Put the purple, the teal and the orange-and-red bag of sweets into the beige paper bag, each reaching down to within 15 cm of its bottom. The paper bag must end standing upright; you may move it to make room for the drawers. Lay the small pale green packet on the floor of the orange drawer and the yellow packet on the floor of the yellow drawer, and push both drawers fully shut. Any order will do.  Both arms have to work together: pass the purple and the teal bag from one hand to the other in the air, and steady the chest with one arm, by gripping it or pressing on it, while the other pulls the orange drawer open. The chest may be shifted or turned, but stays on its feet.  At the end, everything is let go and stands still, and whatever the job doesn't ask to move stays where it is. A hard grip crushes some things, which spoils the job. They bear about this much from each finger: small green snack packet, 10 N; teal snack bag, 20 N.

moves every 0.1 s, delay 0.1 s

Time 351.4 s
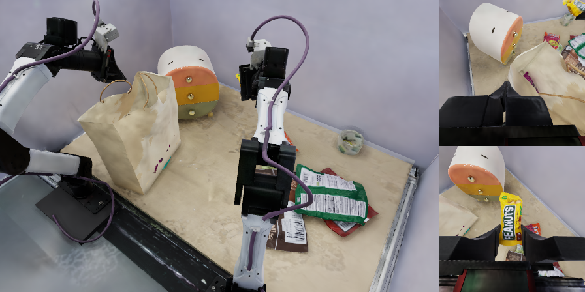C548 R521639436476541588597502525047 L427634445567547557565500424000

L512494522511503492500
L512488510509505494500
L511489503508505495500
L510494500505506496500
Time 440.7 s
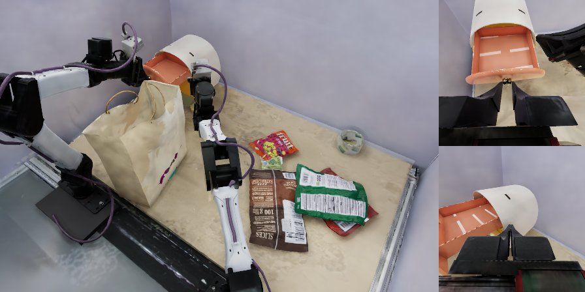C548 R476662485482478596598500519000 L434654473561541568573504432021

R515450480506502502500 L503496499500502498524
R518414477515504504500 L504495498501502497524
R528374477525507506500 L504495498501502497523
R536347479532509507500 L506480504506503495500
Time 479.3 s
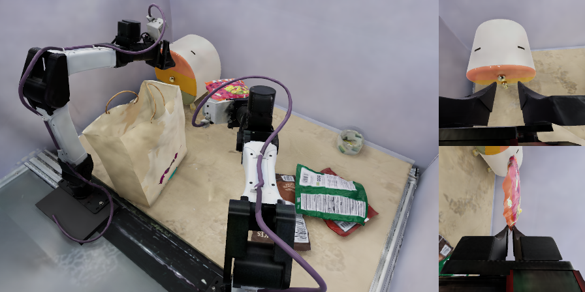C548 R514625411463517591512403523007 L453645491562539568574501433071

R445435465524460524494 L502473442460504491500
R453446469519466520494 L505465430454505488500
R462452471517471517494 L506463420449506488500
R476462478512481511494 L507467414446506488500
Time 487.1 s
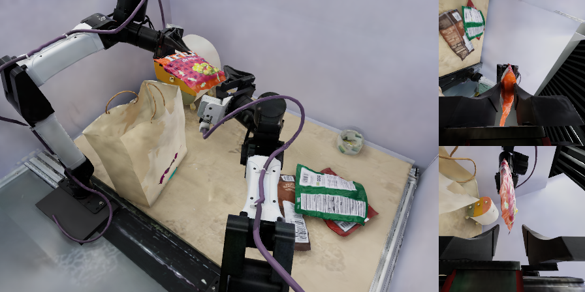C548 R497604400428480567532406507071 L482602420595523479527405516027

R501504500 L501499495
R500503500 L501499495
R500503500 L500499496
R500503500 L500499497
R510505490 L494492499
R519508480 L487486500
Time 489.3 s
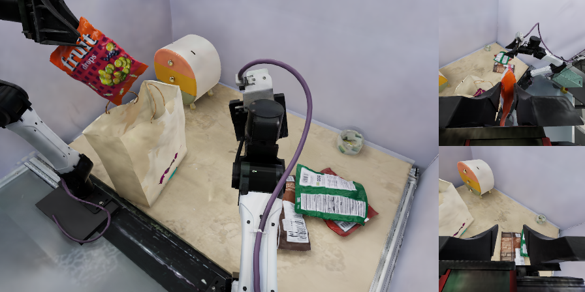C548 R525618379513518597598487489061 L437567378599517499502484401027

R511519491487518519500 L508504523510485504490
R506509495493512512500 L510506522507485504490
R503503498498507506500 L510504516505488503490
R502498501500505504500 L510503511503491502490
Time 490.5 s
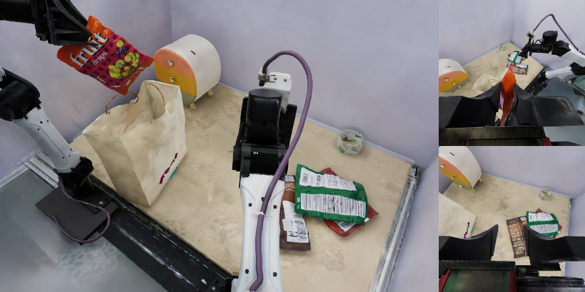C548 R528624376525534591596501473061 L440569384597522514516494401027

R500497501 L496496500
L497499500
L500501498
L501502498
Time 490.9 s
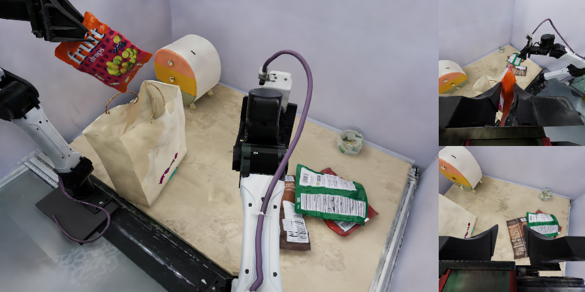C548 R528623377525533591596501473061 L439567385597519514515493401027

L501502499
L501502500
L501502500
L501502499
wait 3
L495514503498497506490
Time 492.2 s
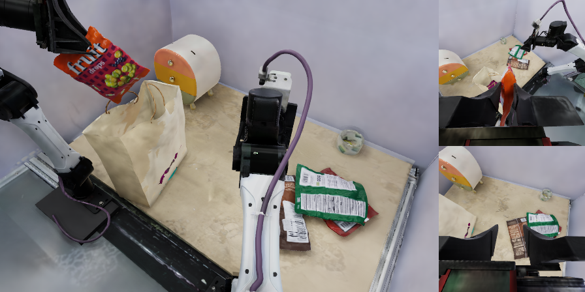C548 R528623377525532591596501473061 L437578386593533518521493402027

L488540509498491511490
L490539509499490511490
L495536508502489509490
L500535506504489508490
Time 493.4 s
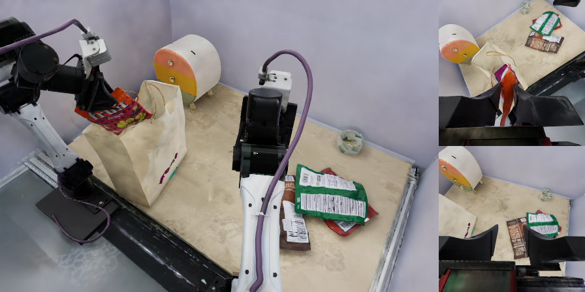C548 R528623377525532591596501473061 L442614386575550544537524410026

L510509515518495494490
L508505516517496493490
L507504516516496492490
L507504515514495492490
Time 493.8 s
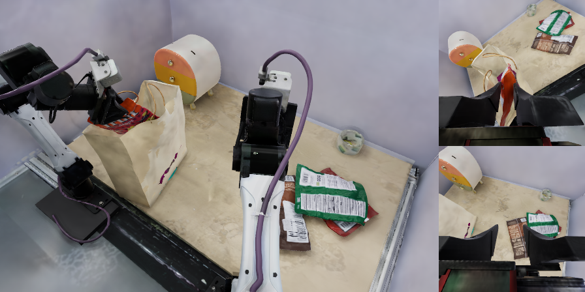C548 R528623377525532591596501473061 L445621388577541549538533413026

L504507516509492491490
L500510517505489491490
L495514515500487493490
L490515513496487494490
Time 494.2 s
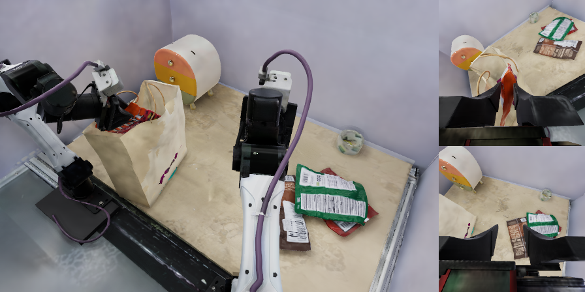C548 R528623377525532591596501473061 L446626390578534553543533416026

L488514511492486497490
L485516511490485500490
L483516511490485505490
L483516509489485508490
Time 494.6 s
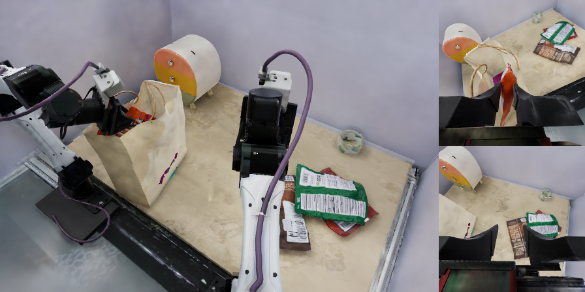C548 R528623377525532591596501473061 L445630391573538556552522417026

L483513506487487509490
L482511505486487510490
L482511505486488510490
L482510505486488510490
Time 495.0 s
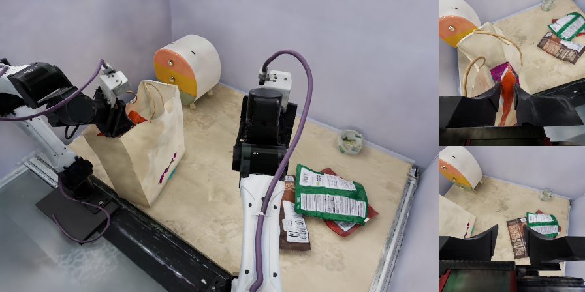C548 R528623377525532591596501473061 L443634391564551558560514421026

L482511504489490509490
L482510503491491508490
L485507502495494506490
L487503503497495505490
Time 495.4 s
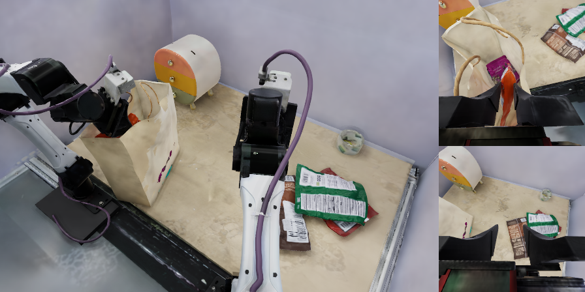C548 R528623377525532591596501473061 L440637391557560556565510424026

L489500505499496504514
L490498505500497503512
L491497506501497503512
L490501505501498505500
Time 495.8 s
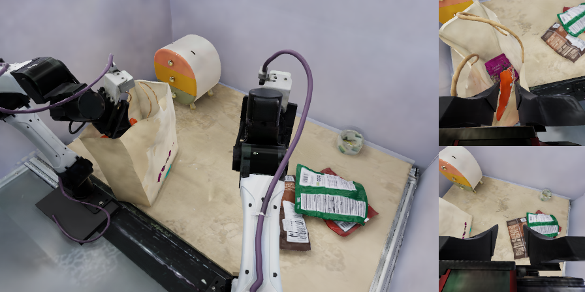C548 R528623377525532591596501473061 L441637391557561556566507425036

L490501506502498505500
L490501506502498505500
L491501506503499505500
L492501506503499504500
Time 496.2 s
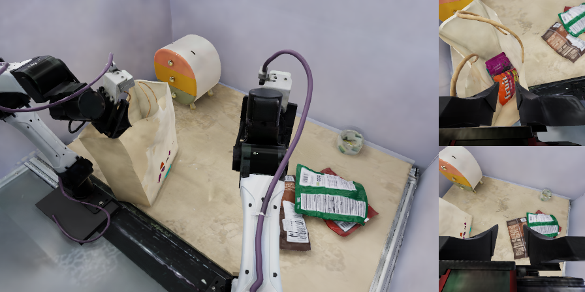C548 R528623377525532591596501473061 L439637391555562556567507426037

L494501505503500503500
L498497504507503500500
L501494505511505497500
L504490505515508494500
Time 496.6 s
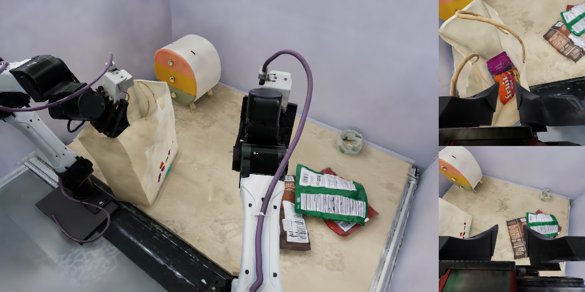C548 R528623377525532591596501473061 L439637392554562557567509426037

L506488506519510493500
L509486505520511491500
L512485505520510490500
L514483504520510490500
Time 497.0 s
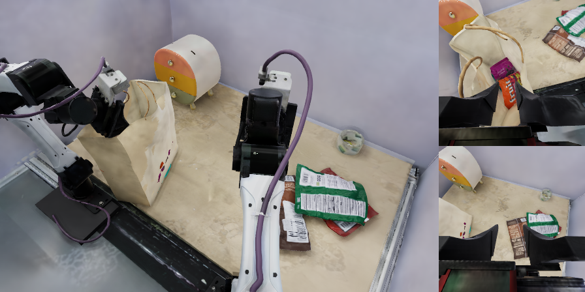C548 R528623377525532591596501473061 L439634392563551559560516422037

L514480505521510489500
L516477503521510491500
L517473501520510492500
L519468498518511497500
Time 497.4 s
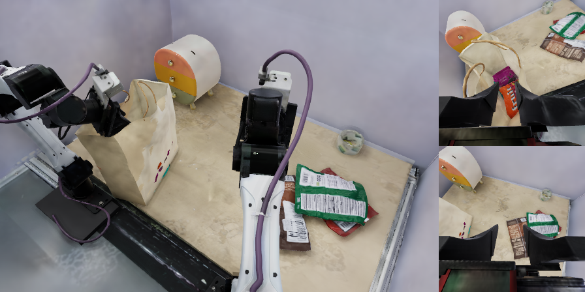C548 R528623377525532591596501473061 L441631394571538559553527419037

L520464496517511500500
L515463492508509502500
L510459490500507501500
L504461487491504500500
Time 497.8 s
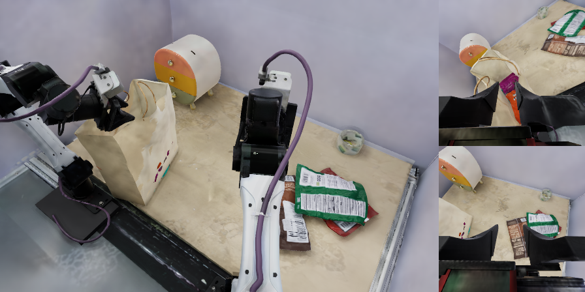C548 R528623377525532591596501473061 L444622393575534557545538419038

L496471487486503502500
L488473487479503501500
L483472486473505499500
L478463487469509495500
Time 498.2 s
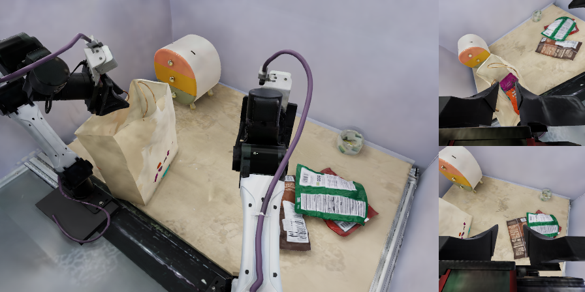C548 R528623377525532591596501473061 L442610390575543550542527413038

L474457488467513493500
L479454489474515490523
L486454486481517488523
L499471482491516492517
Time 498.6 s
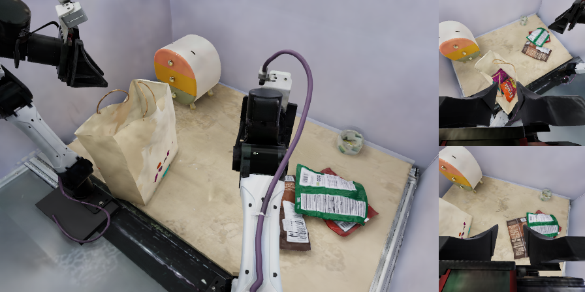C548 R528623377525532591596501473061 L432595392583546533538496408059

L506484483496513496500
L512493484499510498500
L513494487500507498500
L512492489500506497500
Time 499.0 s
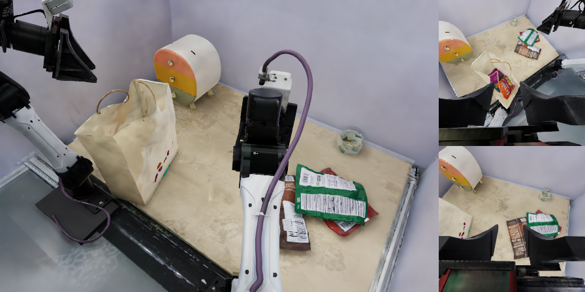C548 R528623377525532591596501473061 L431593389585547525532494405060

L511491491499505496500
L510490492499504495500
L509490494498503494500
L507490496498501494500
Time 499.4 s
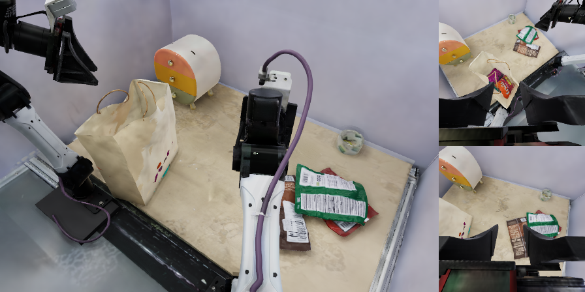C548 R528623377525532591596501473061 L432593388586547523528494404060

L505492498499500496500
L502496499
L501498501
L500499503
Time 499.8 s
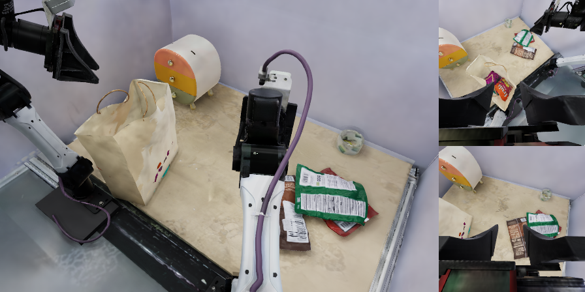C548 R528623377525532591596501473061 L433591386588544520525493403060

L499500504500497499500
L499500504
L499500502
hold
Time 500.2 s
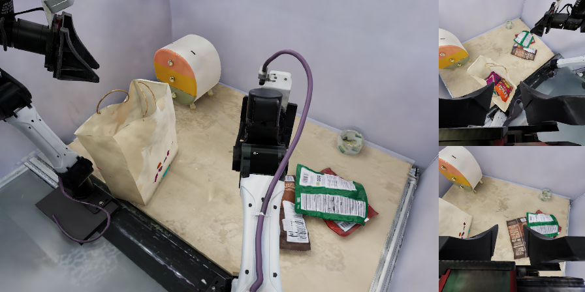C548 R528623377525532591596501473061 L434591387588543521527493404060

L499501501
L499502501
L499502500
L499502499
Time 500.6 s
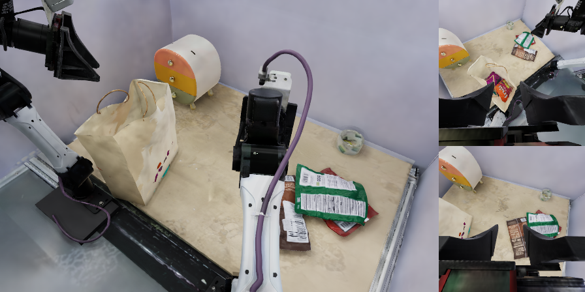C548 R528623377525532591596501473061 L434591387588543523529493404060

L499502498
L499502498
L500502498
L500502498
hold
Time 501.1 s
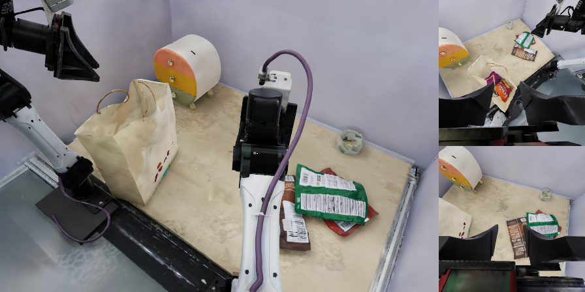C548 R528623377525532591596501473061 L433591387587543522528492404060

hold
hold
hold
hold
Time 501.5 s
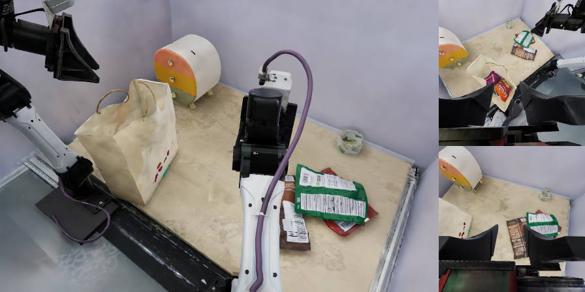C548 R528623377525532591596501473061 L433591387588543522527492404060

hold
hold
hold
hold
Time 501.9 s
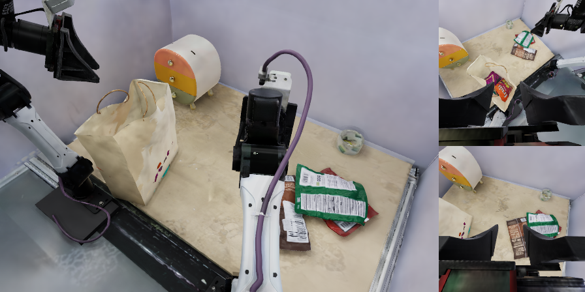C548 R528623377525532591596501473061 L433591387588543522527492404060

hold
hold
hold
hold
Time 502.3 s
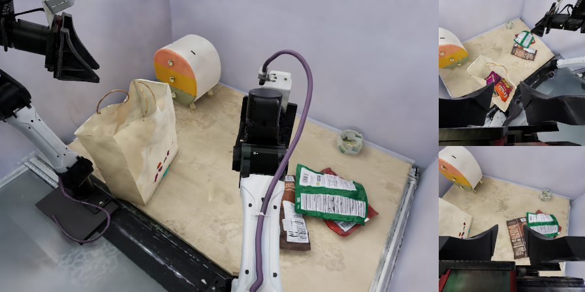C548 R528623377525532591596501473061 L433591387588543522527493404060

hold
hold
hold
hold
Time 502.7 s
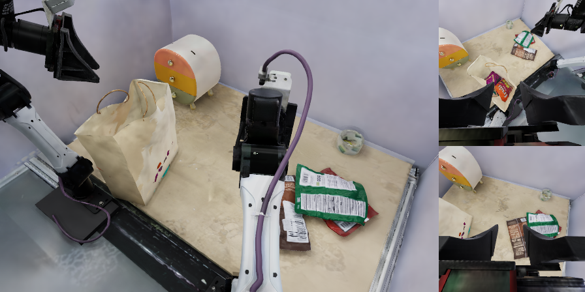C548 R528623377525532591596501473061 L433591387588543522527493404060

done
